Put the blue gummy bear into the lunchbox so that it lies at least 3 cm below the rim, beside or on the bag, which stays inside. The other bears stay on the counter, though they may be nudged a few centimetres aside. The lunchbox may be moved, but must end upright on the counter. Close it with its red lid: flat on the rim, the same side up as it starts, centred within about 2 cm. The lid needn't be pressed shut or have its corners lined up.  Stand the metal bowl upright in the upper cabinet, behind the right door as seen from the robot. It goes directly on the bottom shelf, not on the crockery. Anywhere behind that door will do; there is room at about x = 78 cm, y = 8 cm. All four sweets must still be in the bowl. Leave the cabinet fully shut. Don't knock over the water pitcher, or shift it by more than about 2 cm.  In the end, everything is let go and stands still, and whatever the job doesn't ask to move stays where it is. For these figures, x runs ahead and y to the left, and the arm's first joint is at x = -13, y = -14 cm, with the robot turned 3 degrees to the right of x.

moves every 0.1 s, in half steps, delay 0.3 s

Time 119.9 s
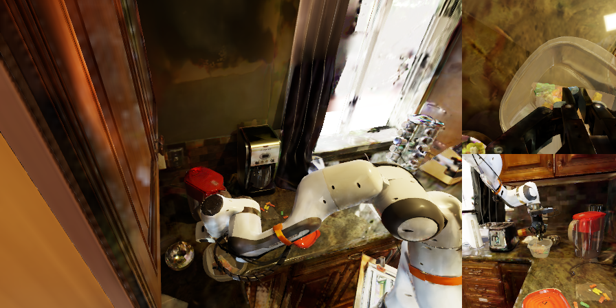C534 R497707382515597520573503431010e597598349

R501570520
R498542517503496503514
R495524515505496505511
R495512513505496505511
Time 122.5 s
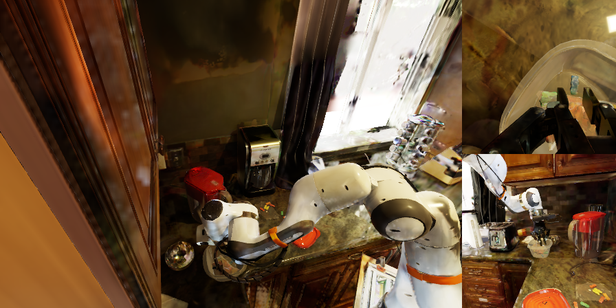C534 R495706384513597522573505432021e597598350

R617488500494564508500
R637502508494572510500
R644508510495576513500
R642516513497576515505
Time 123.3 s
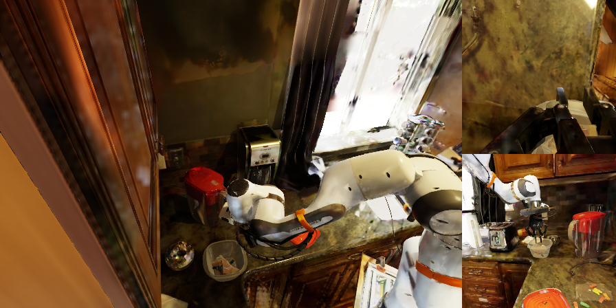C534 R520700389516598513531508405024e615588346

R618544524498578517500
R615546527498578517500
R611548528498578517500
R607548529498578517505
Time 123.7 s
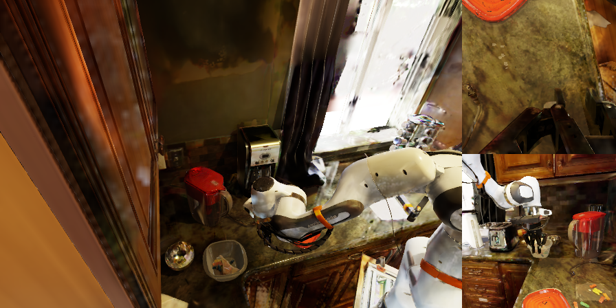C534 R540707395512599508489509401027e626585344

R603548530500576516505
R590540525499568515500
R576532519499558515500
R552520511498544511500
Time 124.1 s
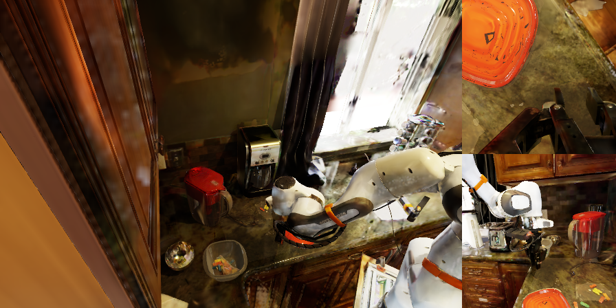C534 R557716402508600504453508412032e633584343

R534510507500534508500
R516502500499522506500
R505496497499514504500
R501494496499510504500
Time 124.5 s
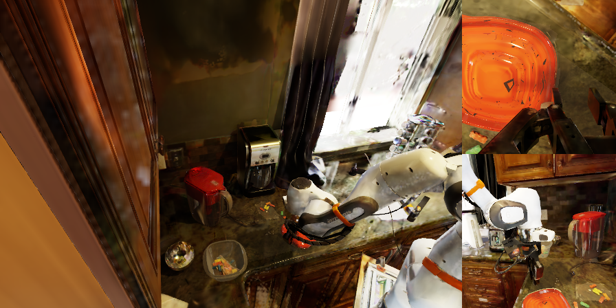C534 R567721405504600503434505425032e635583343

R500492498498508502500
R500492498498508502500
R500494498498508502500
R502494498498506502500
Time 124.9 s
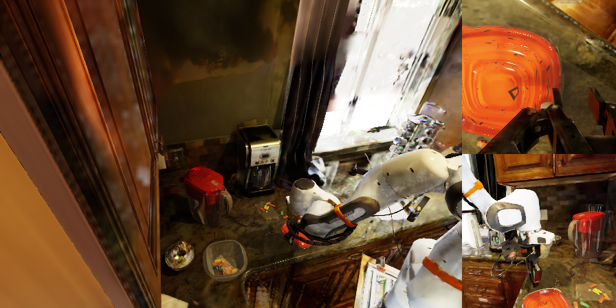C534 R568722405503600504432505427032e636583343

R502496498
R501498496
R499500496
hold
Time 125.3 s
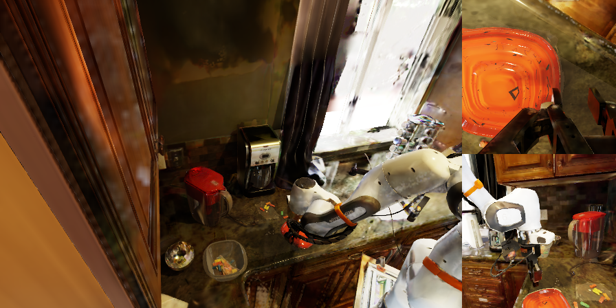C534 R568721406502600503429504430032e637583343

hold
hold
hold
hold
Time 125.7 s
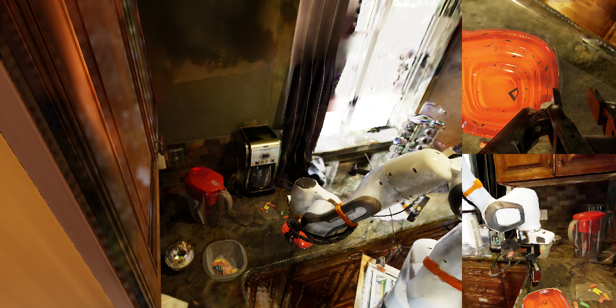C534 R568721405502600503429503430032e637583342

R505514503
R508526506
R508534508
R507538511
R503536514
R503534514
R501530514
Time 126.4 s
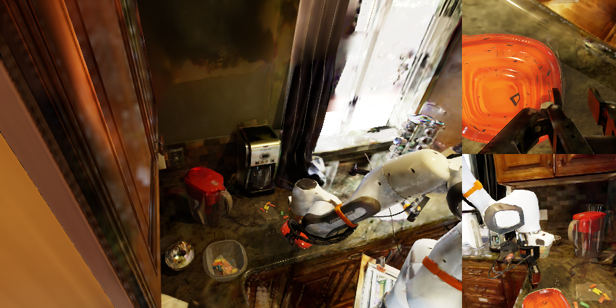C534 R570723405502600503428503430032e636583343

R501530514
R503528514
R501524514
R501518512
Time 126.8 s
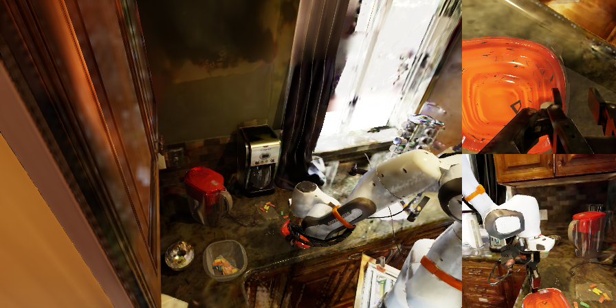C534 R570727405502600502428503431032e634584345

R501514512
R499510513
R499508513
R499508513
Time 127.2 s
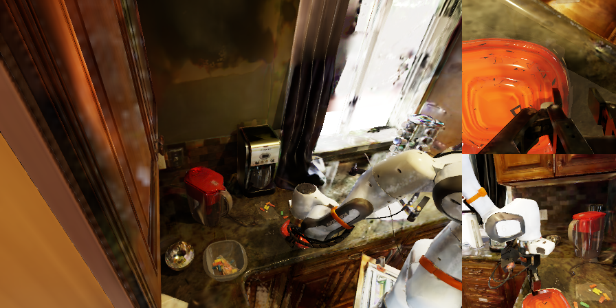C534 R571729406502600502428503431032e632584346

R500508510
R500506508
R499504506
R497500503
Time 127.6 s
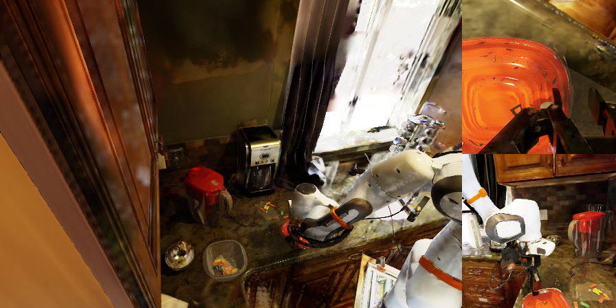C534 R571729406502600503428503431032e632584347

R497498503
R496498501
hold
hold
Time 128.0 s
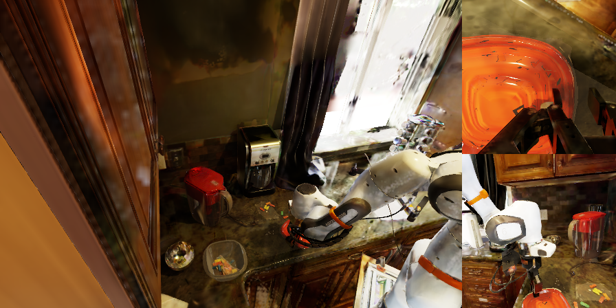C534 R571730407502600503429503430032e631584348

hold
hold
hold
R500498500500502498468
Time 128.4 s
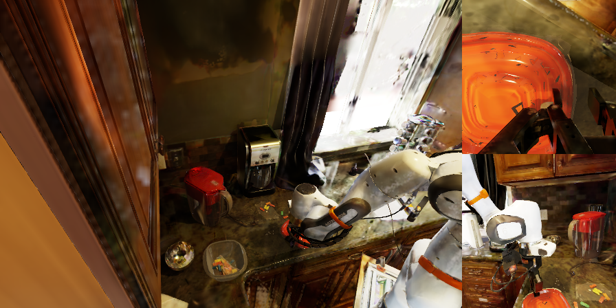C534 R570730407502600503429503429032e631584348

R498498502500502498468
R498498500500502498471
R500500500500502498480
R502500498500502498489
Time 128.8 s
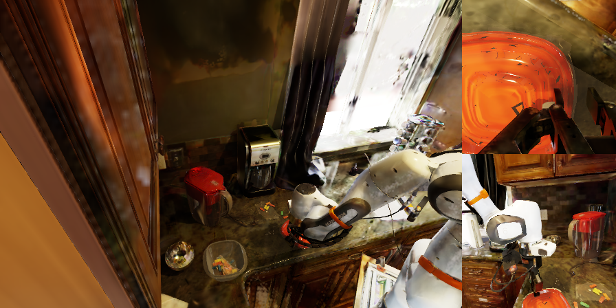C534 R570730407502600503430503429020e631584348

R503500497500502498492
R503482495500502498492
R503464495500502498492
R483442481500494500492
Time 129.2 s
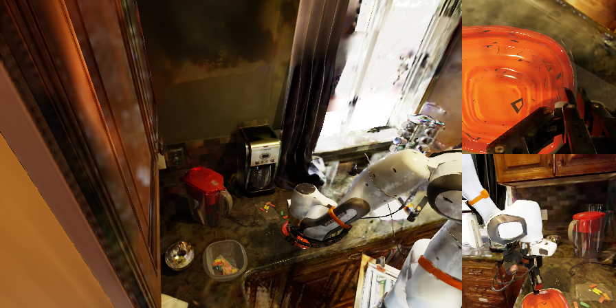C534 R570730408502600503430504429008e631584348

R466424469500484500492
R431410442500466502492
R405406423500452502492
R387404411500442500492
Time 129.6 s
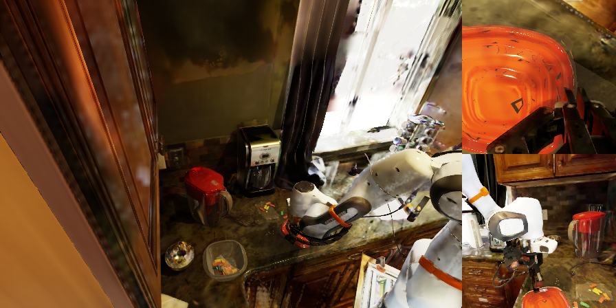C534 R568725407503600503431504428008e633584346

R382406406498438500492
R378412407496436501492
R377418409496436501492
R372428406494436499492
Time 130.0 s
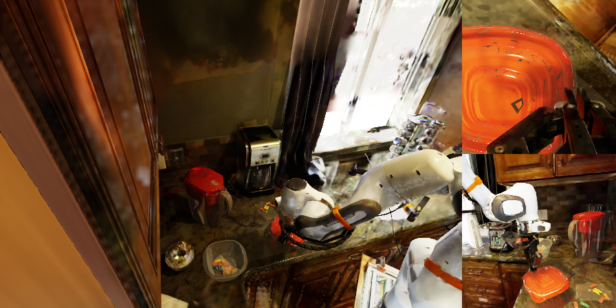C534 R552712396502600506452506413008e636583341

R367438403494434499492
R363462404493436497492
R364482406493438497492
R378500417491446498492
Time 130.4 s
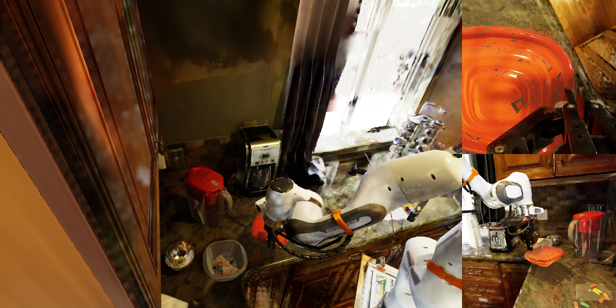C534 R533700383500600507483507402008e633583339

R394510430493454495492
R423512450493466495492
R443510466493476497492
R466504479495484497492
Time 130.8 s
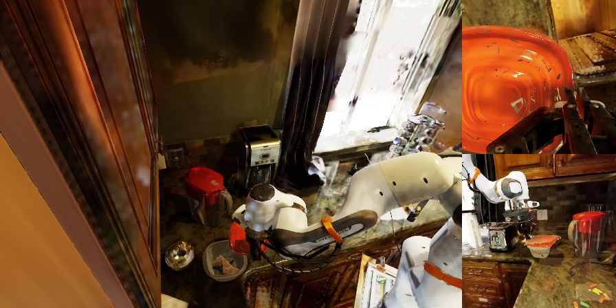C534 R515697370498600507510507401008e625585340

R483500488496490499492
R491496490496492499492
R496496491496494499492
R498496490496494499492
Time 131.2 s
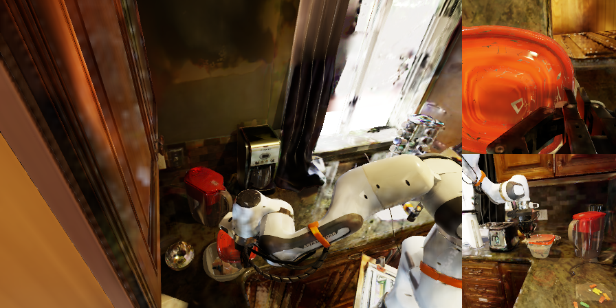C534 R509699367499600506518506402008e618586342

R499498488496494499492
R498498490
R498500490
R499500494
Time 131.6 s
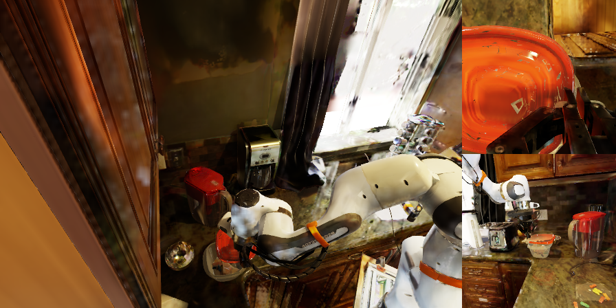C534 R509698367499600506520506402008e618587342

hold
hold
hold
hold
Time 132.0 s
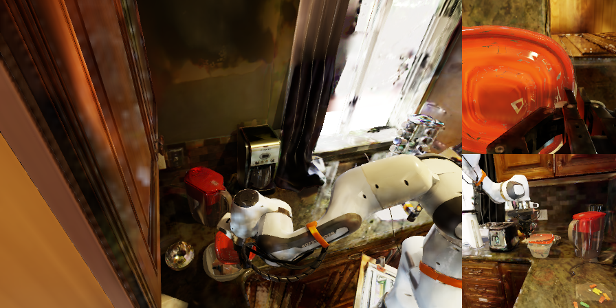C534 R508698366499600504522504402008e618587342

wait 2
R488504492
R476510485500498500492
R459518474500496500492
R446524469502496500492
R451528474
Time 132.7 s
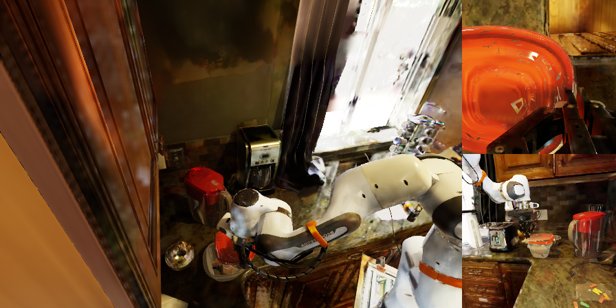C534 R507698365499600503522504403008e616587342

R459530483502498500492
R472532494
R482532500506502501492
R486528503507502503492
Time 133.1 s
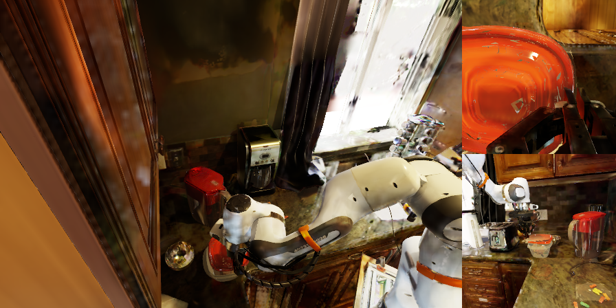C534 R502702360500600501525501403008e612589343

R489526505507502505492
R489518505507502505492
R491512506509502504492
R491506506509502504492
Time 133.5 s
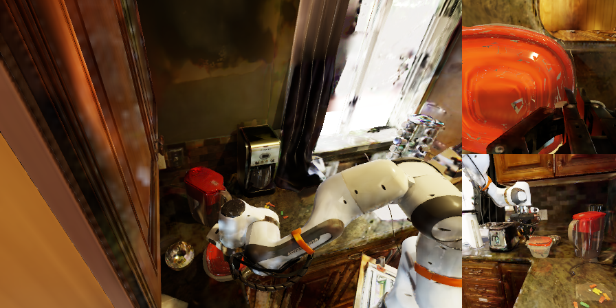C534 R501706359501600500526500403008e608591344

R491504506509502504492
R491504506507502505492
R491504504507502505492
R495504503507502505492
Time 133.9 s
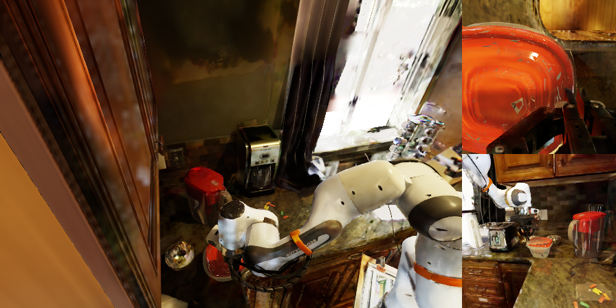C534 R500707359501600500526500403008e608591345

R498504502505502503492
R503502503
R505502505
R505500505
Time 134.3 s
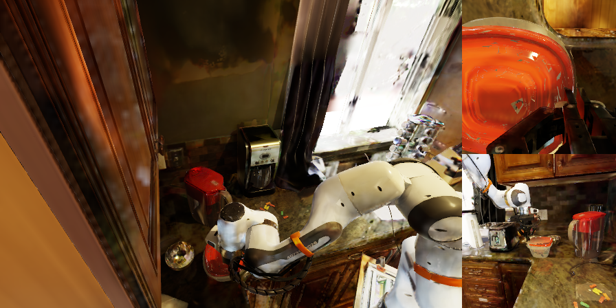C534 R499707360499600503525504403008e607591345

R505500503
R504498499
R504498499
R504496499
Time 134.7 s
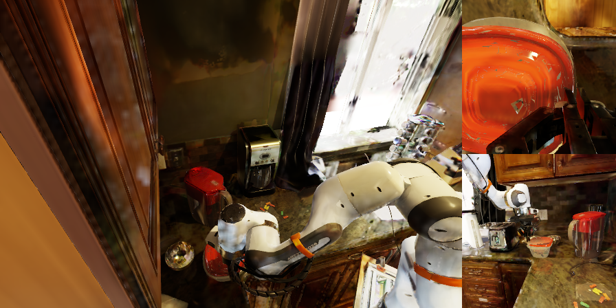C534 R499708360499600504525504403007e607591344

R502496500
R502496500
R502496500500500500514
R500498500500500500514
R500498500500500500514
R500500500500500500505
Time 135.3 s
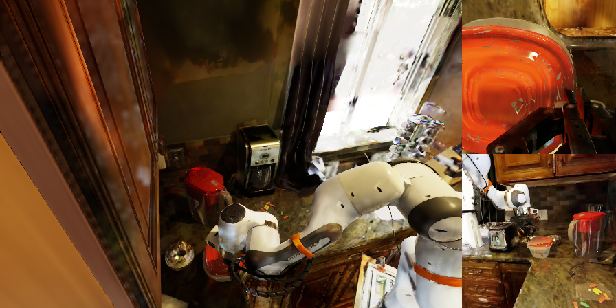C534 R499708360499600504525504403008e607591344

R502482498
R502462498
R492424508491510506500
R484394518482520510500
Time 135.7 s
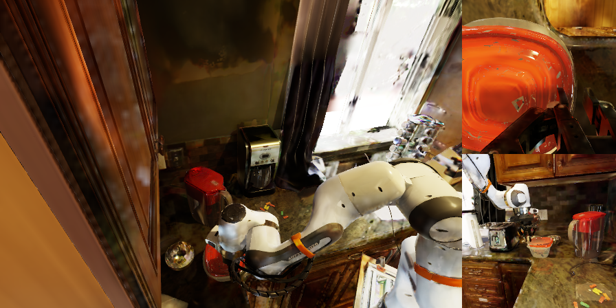C534 R499707360498600504525504403021e608591344

R471368527467532518506
R461354538460540523506
R456354541455542527508
R453358537453542527500
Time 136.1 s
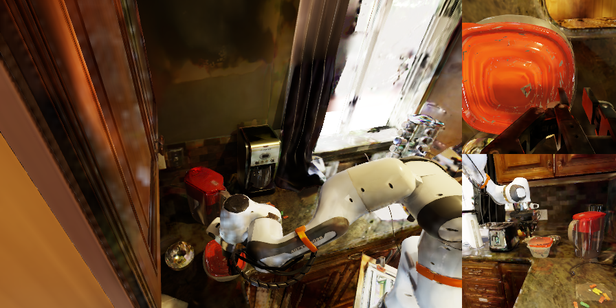C534 R496695362492600500516501401022e613589343

R452366533451540530505
R449370530451540530500
R451374528451540530505
R451374528451540530500
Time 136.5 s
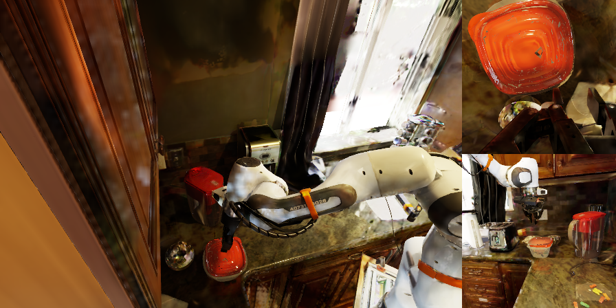C534 R490673370473595484492481402031e619586344

R451374528449542530506
R449374528450544532500
R447374530452544532505
R446374533452546533500
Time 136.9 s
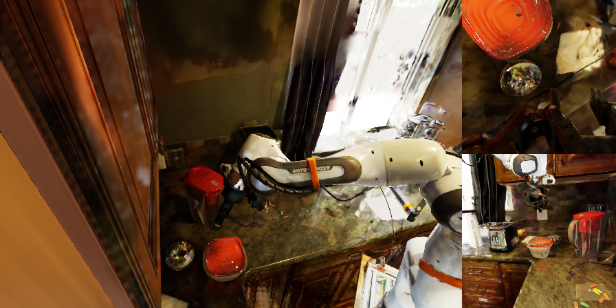C534 R484654376452583472476457413036e623585344

R444372535452546533505
R444372535452546533500
R445370539452546533505
R443368540452546533500
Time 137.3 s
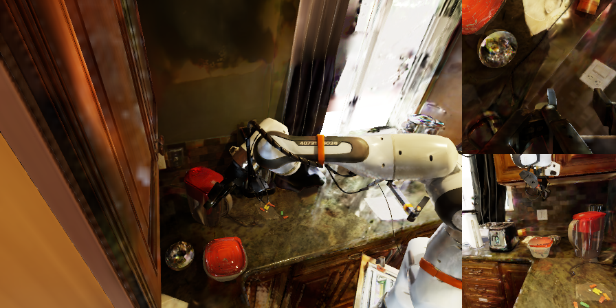C534 R478635381432566469467434433042e626585344

R444366542452546533505
R442362542452546533500
R438360541454546533505
R435360539454544533500
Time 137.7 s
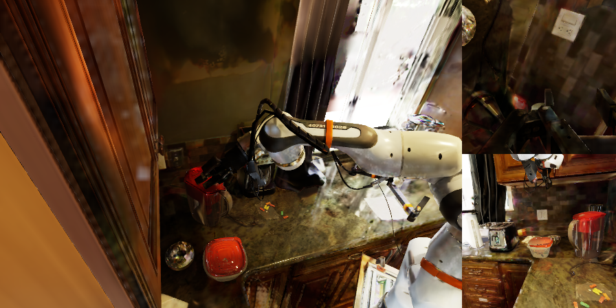C534 R471615388415547476466416458047e627584343

R438374533460536530500
R439392530463530525500
R445424527471522519500
R448448522479516515500
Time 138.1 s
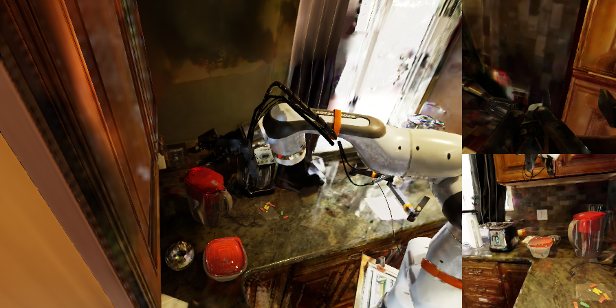C534 R466594394405529490473405484052e627584342

R456472516484508510500
R463486510489504507500
R469494507491500506500
R470496505493500506500
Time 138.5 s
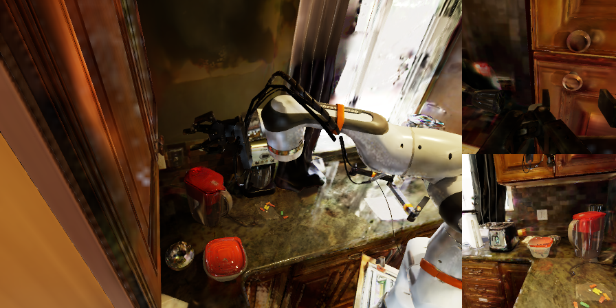C534 R463585397402521498479402495052e625585343

R472496502495500505500
R472496502495500505500
R476498501
R482498504
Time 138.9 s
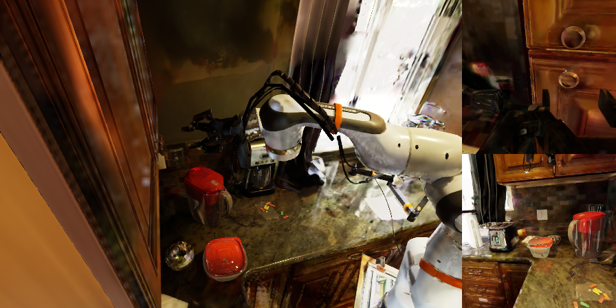C534 R462584398402520498480402497052e623585343

R491498506
R499498504
R504498501
R506498499
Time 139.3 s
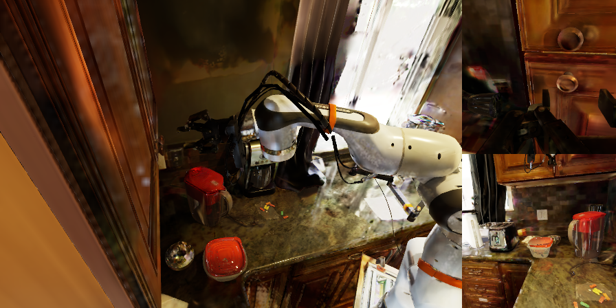C534 R459584398402519498481402500052e621586344

R505500497
R505502497
R505502497
R505502497
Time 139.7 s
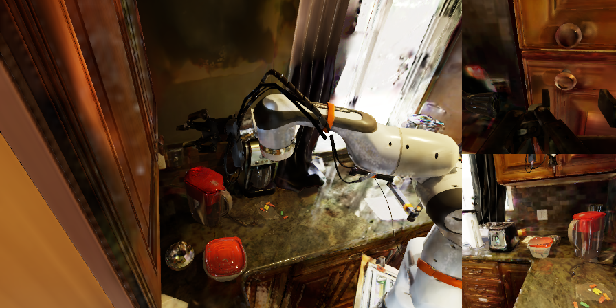C534 R458584398402518498482402500052e620586345

R505502497
R505502497
R505502497
R488506494
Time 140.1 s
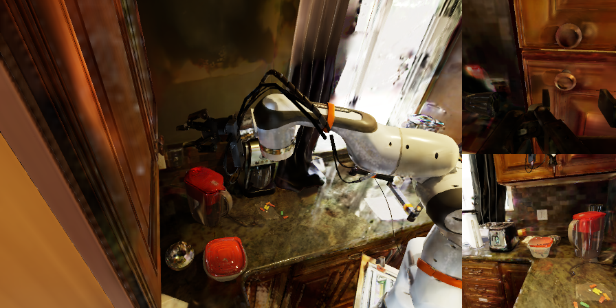C534 R458583398402518498482402499052e620586345

R473510492
R451516491
R429520496
R423516503
R424512507
R435506511
R445500509
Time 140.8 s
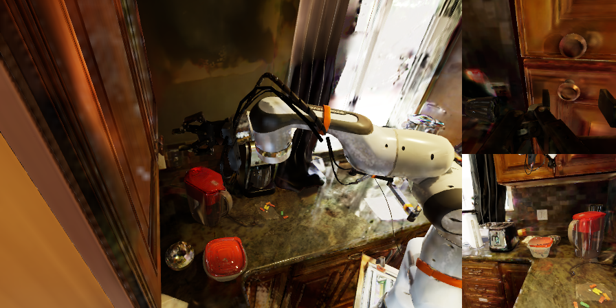C534 R453586395402519496481402499052e617588346

R455498508
R461496507
R468496505498502498460
R477498505498502498460
